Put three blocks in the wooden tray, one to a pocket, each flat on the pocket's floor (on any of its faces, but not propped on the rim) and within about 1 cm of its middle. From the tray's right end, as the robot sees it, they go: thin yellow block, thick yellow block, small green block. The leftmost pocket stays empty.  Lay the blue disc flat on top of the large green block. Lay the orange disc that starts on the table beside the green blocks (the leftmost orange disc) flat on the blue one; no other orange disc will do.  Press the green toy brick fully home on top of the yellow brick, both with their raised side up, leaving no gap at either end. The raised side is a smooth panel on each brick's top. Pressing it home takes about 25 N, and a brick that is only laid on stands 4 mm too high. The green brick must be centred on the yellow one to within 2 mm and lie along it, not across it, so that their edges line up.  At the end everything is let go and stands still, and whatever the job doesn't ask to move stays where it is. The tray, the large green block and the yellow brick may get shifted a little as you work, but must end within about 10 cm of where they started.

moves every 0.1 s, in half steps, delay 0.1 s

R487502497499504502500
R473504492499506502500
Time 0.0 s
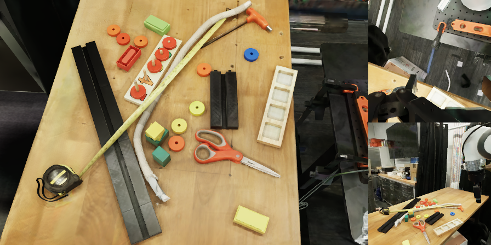C564 R590618361517596522519519404080e698543347

R448510484499514504500
R426514475498518506500
R399518467495526506500
R381522462495530506500
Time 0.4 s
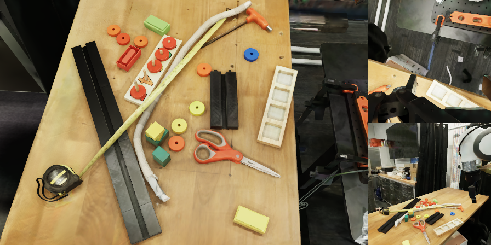C564 R582619359515597521512519403080e691539347

R358526458493536508500
R343530455493540508500
R331534450492544506500
R325534448492544506500
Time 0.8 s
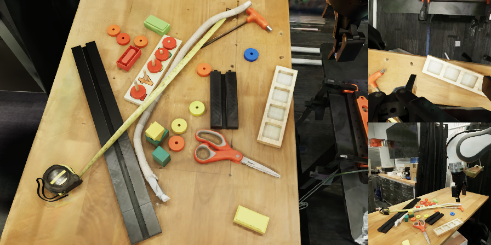C564 R562623353512598516494517402080e672532347

R319536445491546508500
R316536445491546508500
R318534447492546509500
R319534445491546511500
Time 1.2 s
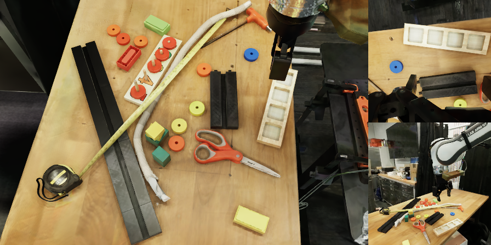C564 R538627345509599510471513405080e648530347

R319534445491546511500
R319534445491546511500
R318534447491544511500
R318534447491544511500
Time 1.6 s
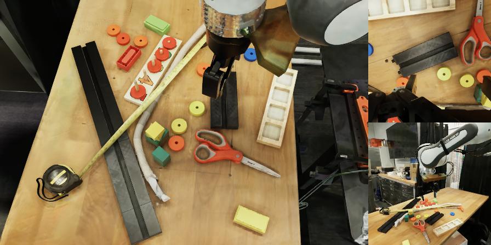C564 R513632337505600504450506413080e626535349

R324536449494540510500
R330538452495536509500
R360538460499526504500
R386536469500516503500
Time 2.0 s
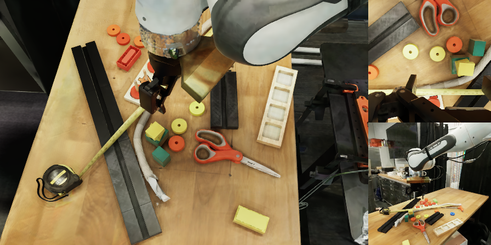C564 R490637330500600499436499424080e607544349

R424534484503508500500
R453532493504504498500
R477524501505504497500
R490518505505504497500
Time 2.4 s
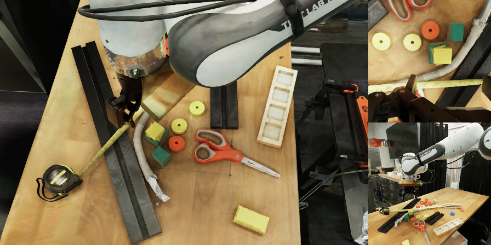C564 R480643327499600498434498425080e598551349

R498512506505502497500
R502508507
R505506507
R505504507
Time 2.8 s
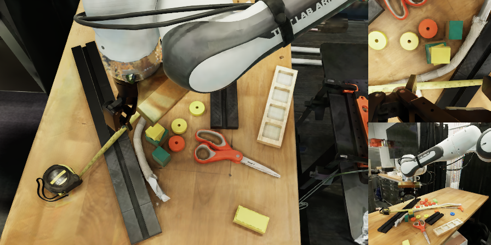C564 R479644327499600498433498425080e596553348

R505502507
R505502507
R505502507
R505502507
R503500505
R505500504
hold
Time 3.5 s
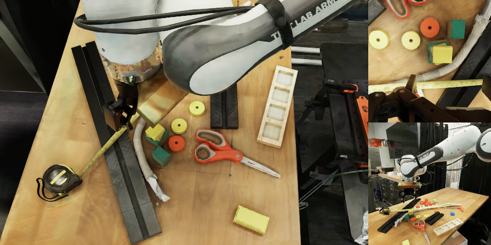C564 R480645327500600500433500426080e596553348

hold
hold
hold
hold
